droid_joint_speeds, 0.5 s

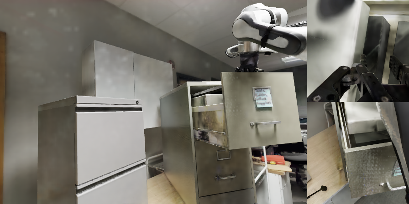R joints 9 -19 -30 -60 -26 67 -98, 270 -314 701, 24 -36 -90, -83 42 -38, 44. Camera 56 522 591, 73 -68 8, -68 -73 -5

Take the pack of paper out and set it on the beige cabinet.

[0.00, 0.18, 0.04, -0.01, -0.16, -0.33, -0.02, 0.09]
